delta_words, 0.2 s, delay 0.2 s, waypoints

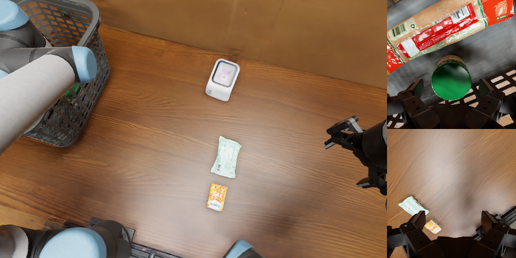R 309 495 107, -1 100 -2, 54 -1 -84, 85. L -404 696 404, -1 100 0, 69 1 72, 85. Camera 820, 0 94 34, 100 0 0

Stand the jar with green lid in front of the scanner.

L down 26 near 1 ccw 1 open 1
